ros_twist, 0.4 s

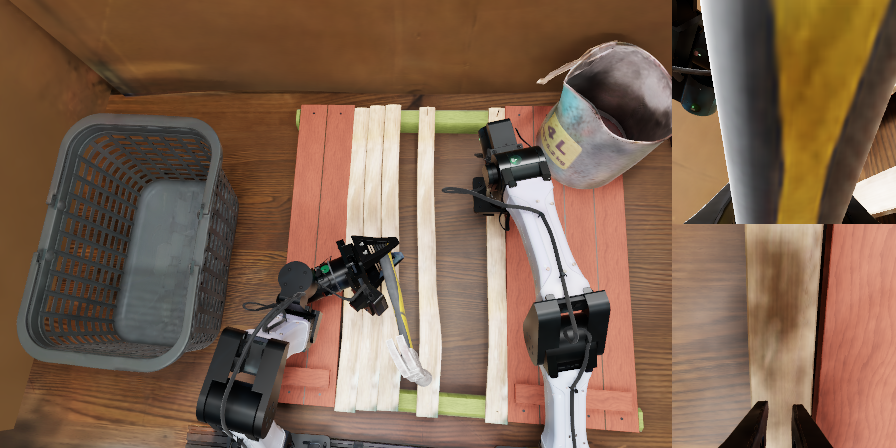R 478 -160 82, 7 -4 -100, -3 -100 4, 12. L 366 34 165, 42 -91 -1, -42 -19 -89, 38. Camera 156 7 1128, 26 13 -96, 4 -99 -13

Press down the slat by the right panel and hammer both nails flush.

right_twist: {linear: {x: -0.002, y: 0.000, z: 0.000}, angular: {x: -0.02, y: 0.01, z: 0.00}}
right_gripper: {position: 0.012}
left_twist: {linear: {x: -0.048, y: -0.126, z: -0.012}, angular: {x: 0.08, y: -0.13, z: -0.07}}
left_gripper: {position: 0.000}
